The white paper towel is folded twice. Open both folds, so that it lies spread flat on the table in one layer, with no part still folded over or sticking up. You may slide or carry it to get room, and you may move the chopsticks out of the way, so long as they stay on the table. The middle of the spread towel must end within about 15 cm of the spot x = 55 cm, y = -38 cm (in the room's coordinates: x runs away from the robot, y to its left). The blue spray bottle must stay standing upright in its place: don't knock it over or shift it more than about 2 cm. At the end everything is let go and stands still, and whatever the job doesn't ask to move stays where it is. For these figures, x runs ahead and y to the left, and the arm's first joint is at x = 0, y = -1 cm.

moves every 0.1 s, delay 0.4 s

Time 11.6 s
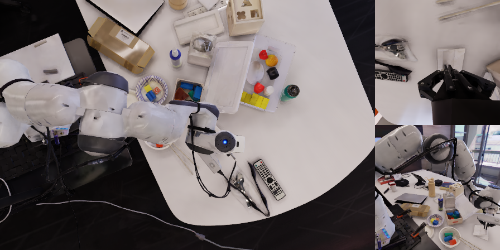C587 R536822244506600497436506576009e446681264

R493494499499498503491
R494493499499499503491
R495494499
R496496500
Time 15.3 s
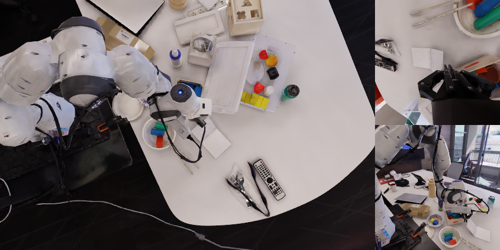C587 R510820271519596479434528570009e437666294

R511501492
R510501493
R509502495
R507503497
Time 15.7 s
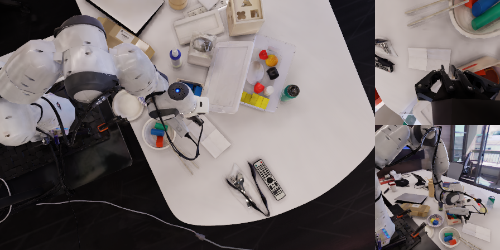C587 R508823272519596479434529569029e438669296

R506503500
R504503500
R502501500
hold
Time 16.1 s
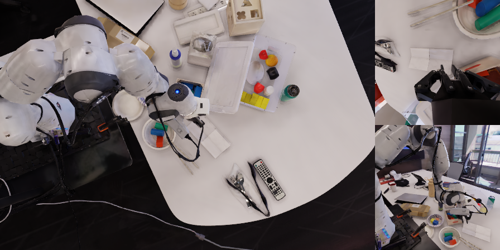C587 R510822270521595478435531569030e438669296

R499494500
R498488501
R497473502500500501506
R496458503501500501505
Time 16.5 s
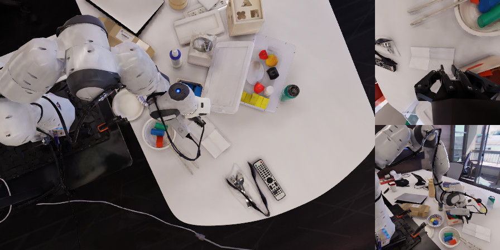C587 R511823270522595477435532569030e438671298

R498450500501500502508
R498448496501500503500
R495460494501493506500
R493473495501485508500
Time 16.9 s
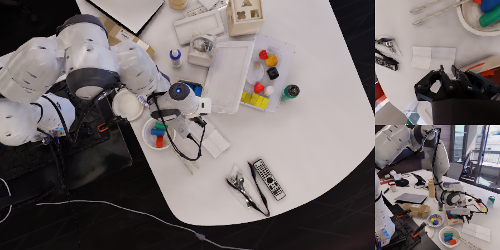C587 R513821270523594476435533569034e438669298

R491486496501479510500
R492493497502476510500
R495495498502474510500
R500494498502474509500
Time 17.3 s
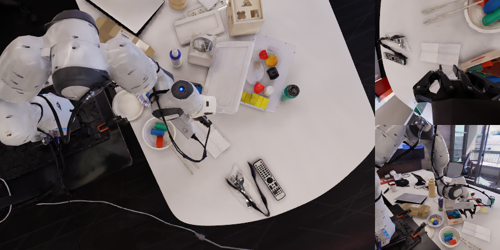C587 R517809269525594477433534566040e435662296

R504493499501474509500
R506493499501473509500
R507493500500473509500
R507494499500473509500
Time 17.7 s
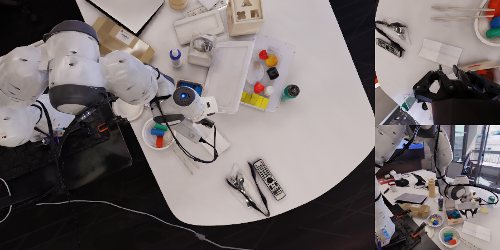C587 R517809267523596482418529549040e435660287

R507494498500473508500
R508495497500473508500
R509497497500473508500
R510498496500473508500
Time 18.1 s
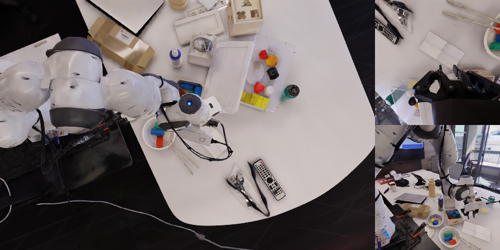C587 R520809267520597488406523526040e436660277

R511500496500473507500
R511501496500472507500
R511501495500472507500
R512501495500472507500
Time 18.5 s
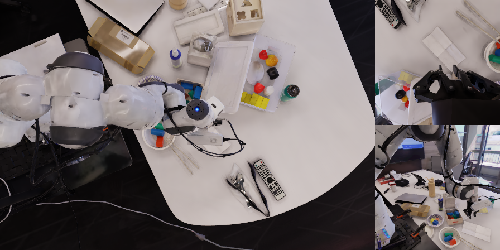C587 R522809266516598493401516500040e437660269

R513500495500473507500
R513500495500474507500
R510499496499480505500
R510499495499481505500
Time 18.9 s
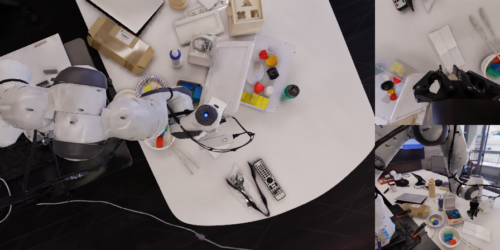C587 R525810265512599498404511474040e438663262

R509499495499481505500
R508498495499482505500
R508497494499483505500
R508497493499483505500
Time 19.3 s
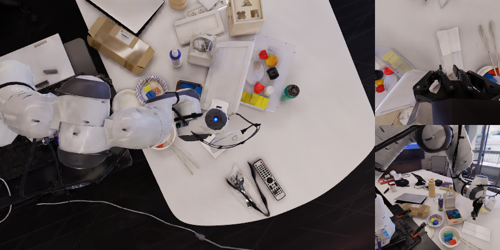C587 R528811264507600500412506453040e439667257

R506496494499487504500
R505496495499492503500
R502496495499495502500
R501495495499497502500
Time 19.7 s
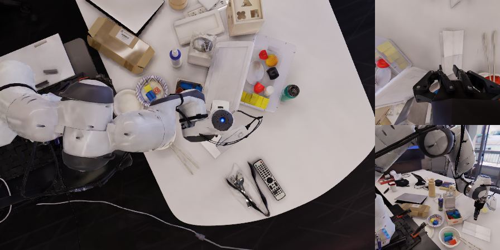C587 R530811264503600501421503438040e440670255

R500494495
R500493495
R500494496
R500496497
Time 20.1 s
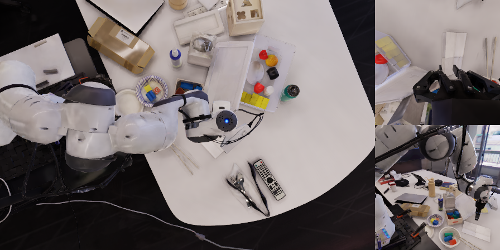C587 R531812264501600501426502433040e440672254

R499498499
hold
hold
hold
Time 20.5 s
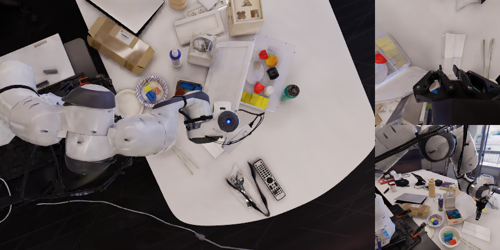C587 R531811263500600501427500432040e440672253

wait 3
R500505500
R500509499
R502522497
R505533495
R508541493
R510545493499501498500
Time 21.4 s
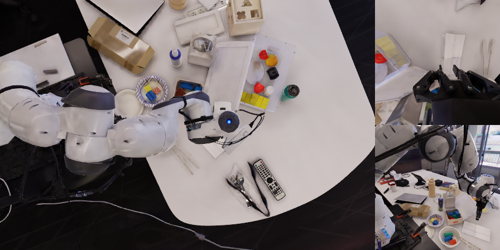C587 R531811263499600501427500431040e440673253

R511543494499501497500
R512540497499501496500
R513532498499500496500
R513526498499500496500
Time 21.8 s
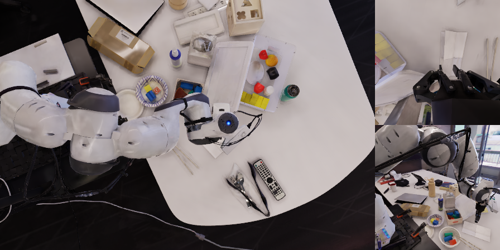C587 R530818262497600501427499432040e442677252

R512516498498500496460
R511509497498500497460
R510505497498500497463
R510503497498500497473
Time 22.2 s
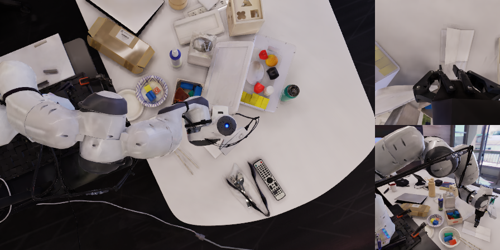C587 R530829262497600502427499432040e444686252

R508503497498500497483
R507503497499500497491
R506503498499500497491
R504503499500500498491
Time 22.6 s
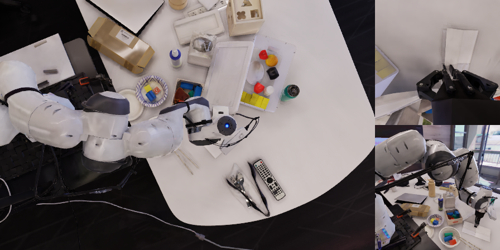C587 R531831262497600502427499432013e445689252

R502502500
hold
hold
hold
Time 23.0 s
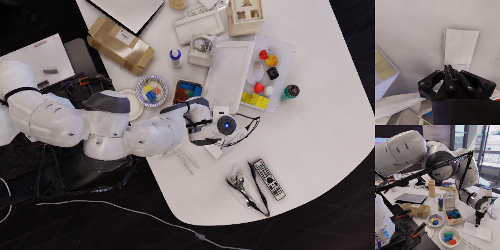C587 R532832261499600500427500432009e445689253

R499494498
R499490496501500499491
R498480490503498498491
R496469485504497496491
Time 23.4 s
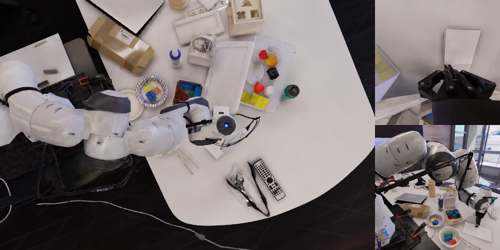C587 R533832261500600500427500432009e445690253

R495466486505496497491
R492467492505496498491
R490475500505496499491
R488483505504496500491
R488489508503497501491
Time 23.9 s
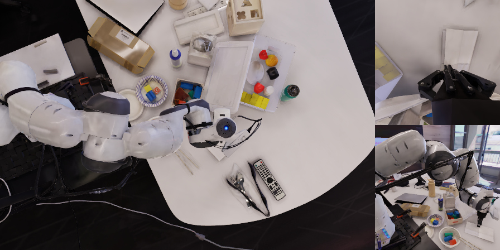C587 R535829258504600501427503432009e445688252

R488492508503497501491
R489492507503497501491
R490492506503498501491
R491492504
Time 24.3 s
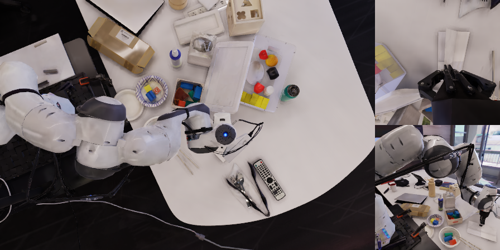C587 R536824255506600503428506431009e443684248

R492493502
R495496501
R497499501
hold
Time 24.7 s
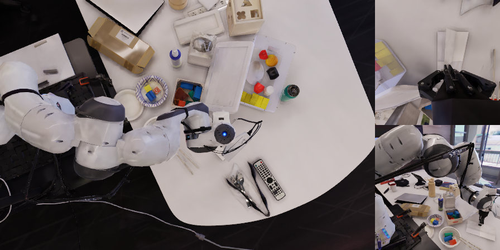C587 R535823256506600504429507430009e442683248

R501502501
R502502501
R502501500
R502501500
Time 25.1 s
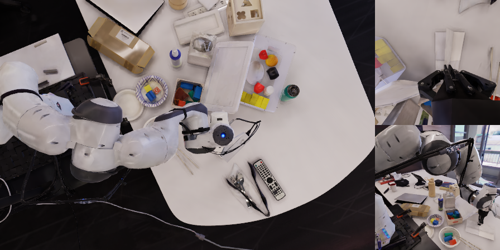C587 R533822257505600506430507429010e441681247

R502501500
R502501500
R502501500
R502501500
R502501500
R502501500
R502501500
R502501500
R502502500
R502502500
R502502499
R502502499
R501502499
R500502499
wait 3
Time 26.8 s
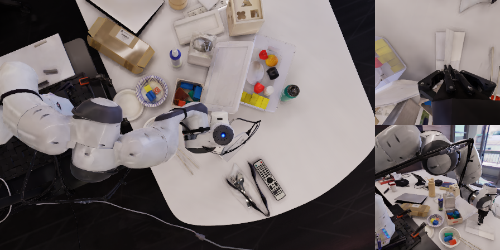C587 R533822257505600506429508430010e441681247

hold
hold
R497495497500500499491
R495492494501500498491
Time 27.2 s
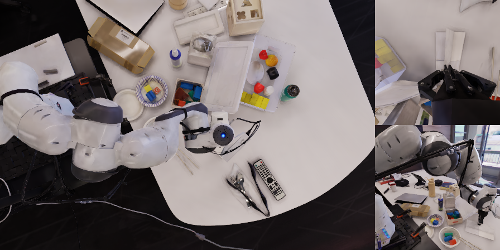C587 R533822257505600506429508430010e441681247

R487482487504500495491
R478473480507499493491
R465471473510499491491
R457471469512499491491
R461476479509499493491
R461488483507499494491
R462498487506498495491
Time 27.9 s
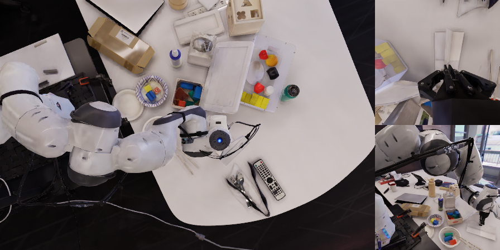C587 R533820253511599509430514430010e439680243

R470499496505498496491
R472507495504498497491
R474514493503498498491
R479516495503498498491
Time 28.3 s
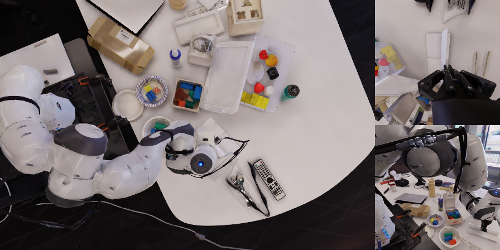C587 R524817242518597517430525432010e431675231

R483516496502498498491
R489509499501498498521
R493503502501498498521
R496498503500498499520
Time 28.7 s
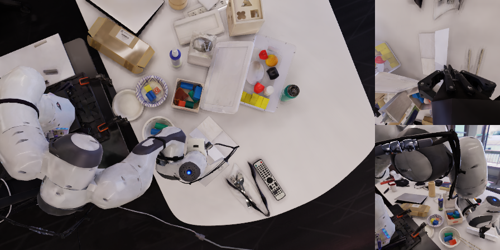C587 R517821238520596519431528433010e427676225

R497496503500498499511
R497496503
R497496503
R497496503
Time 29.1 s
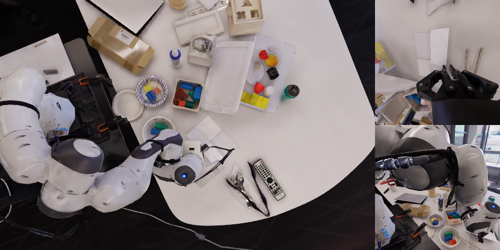C587 R514825236520596521431529433023e426679223

R497496503
R496496502
R497496501
R498497500
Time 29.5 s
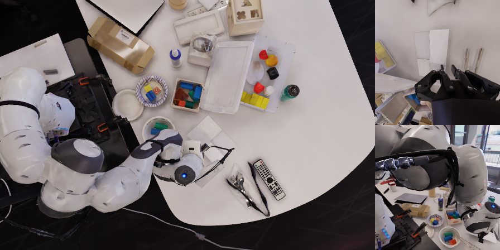C587 R514825237520596521432529433030e426679223

R499497500
R498492499
R497487498
R497472498500501500506
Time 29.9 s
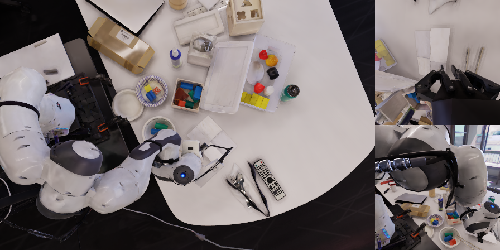C587 R514824237521595522433530432030e426678222

R497459498500501501506
R503444504498501503512
R507435511496501506507
R510435517493501511511
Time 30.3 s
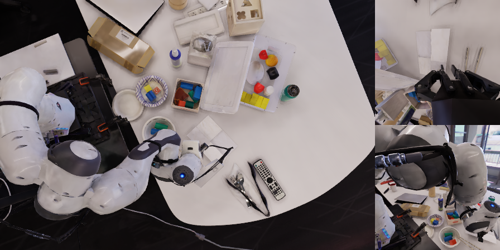C587 R514822237521595522433530432030e424676222

R511439521490501513505
R509454518491502512506
R508467514493502510500
R505484505496503507500
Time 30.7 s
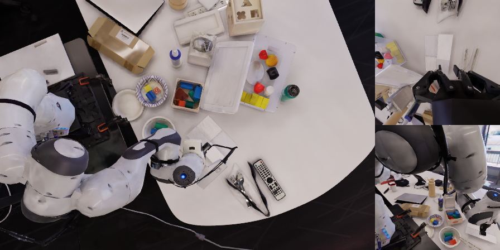C587 R517808238522595520434530431044e421667224

R503495497498504505500
R502502494499504504500
R502504494500503504500
R503503497500503503500
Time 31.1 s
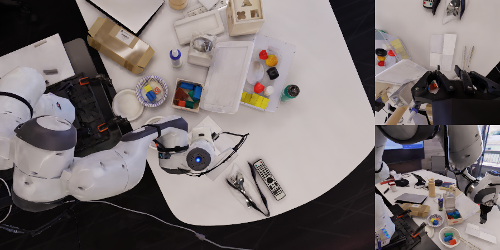C587 R519793245514598512433518428050e421656234

R504502499500503503500
R505501500500502502500
R505501501
R504501501
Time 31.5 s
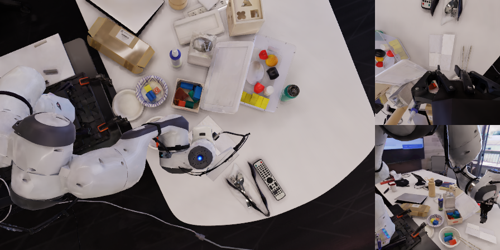C587 R519792244512599510432516428050e421655235

R502502500
R500502499
R500503499
R500502500
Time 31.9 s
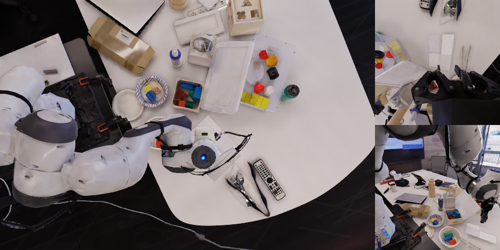C587 R520792244510599510431514429050e422655237

hold
hold
hold
hold
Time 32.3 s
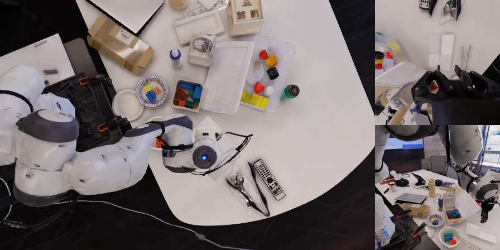C587 R520792244510599510430514430050e422655237

R503504501499500501495
R505509503498500502495
R511522507495501505482
R517533509492501508487
R517532508492500508489
R521536508490500508480
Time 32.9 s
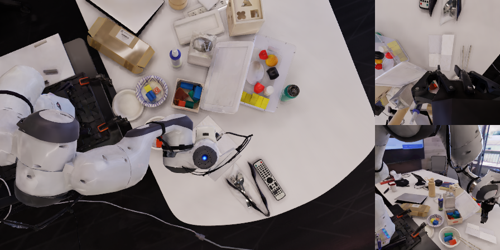C587 R520793244510599510430514430047e423656237

R523538505489500509481
R525542503487501510484
R522534501490500507494
R522537501490500506488
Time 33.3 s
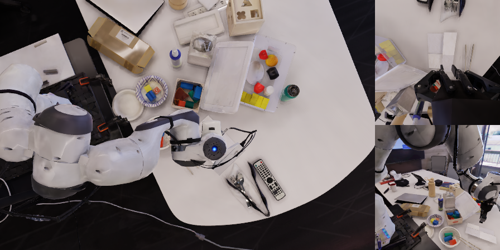C587 R523800247503600506429506430030e430662241

R520540498490500506487
R518539496490501506490
R514541494492500504500
R510539492494500502500
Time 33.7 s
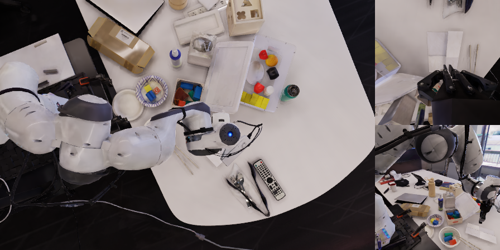C587 R528810251494600498428494431012e438673248

R506535490495500501500
R505525489496500500500
R504519489496499500500
R504515490496499499500
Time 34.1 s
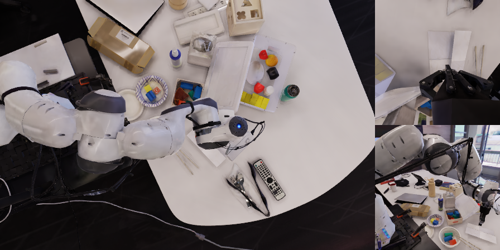C587 R531821253488599492428486432000e444684252

R503514491497499499500
R502513492497499499500
R503511493497498499500
R503510494497498499500
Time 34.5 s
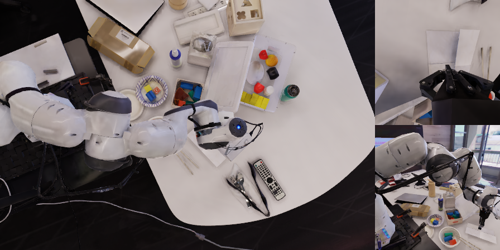C587 R531829251487599491428484432000e446692253

R503510494497498498500
R503510493497498498500
R503510493497498498500
R504508494497498498500
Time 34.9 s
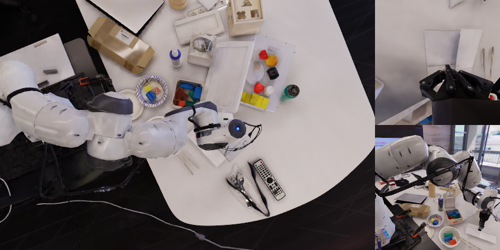C587 R530832250486599491428484433000e446694253

R505506495497498498500
R506504496497498497500
R506503496497498497500
R506502496497498497500
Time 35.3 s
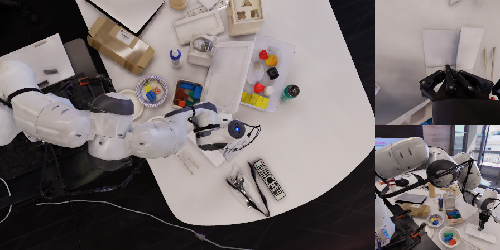C587 R529834250485598491428483433000e446696253

R506502495497498497500
R504502496498499498500
R503502498
R501501499
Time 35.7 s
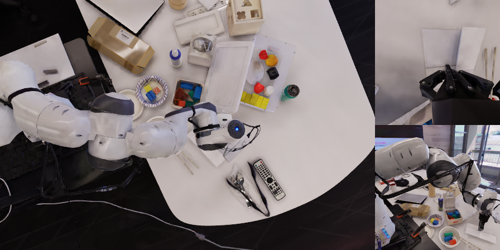C587 R529835249485598491428483433000e446696253

hold
hold
hold
hold
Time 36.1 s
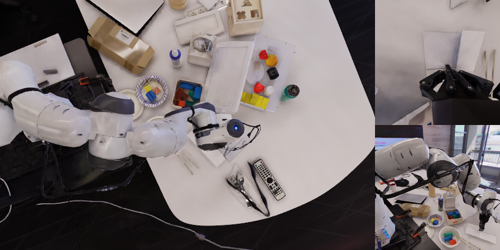C587 R530835248487598488429483432000e446697253

R500502500
hold
hold
hold
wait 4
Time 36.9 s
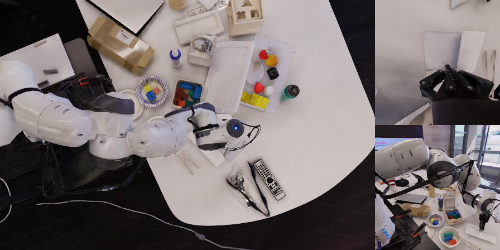C587 R530836248487599488428483432000e446697253

R498513499
R498514499
R498514499
R497513499
R497512499500500500514
R496510498500500500506
R496507498500500500514
R494508500501499500505
R492507499501500501520
R490508499501500501512
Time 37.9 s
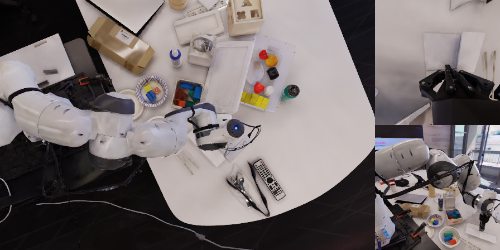C587 R531836248488599488428483432007e446697253

R489508498501500501522
R488508500501499501513
R487509499502499501524
R486509500502499501515
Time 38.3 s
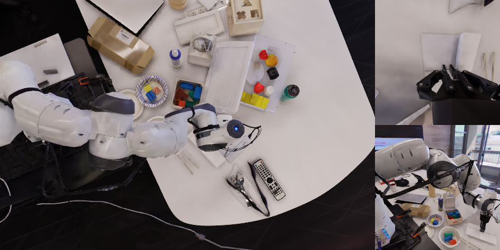C587 R531835247488598487428483433022e446697253

R485510500502499501522
R485510500502499501516
R486510501502499500516
R486510503502499500507
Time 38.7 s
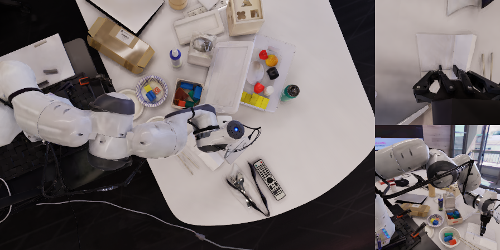C587 R531835245488598487428482433046e446697253

R486510502502499500508
R487509503
R487509503
R487508504
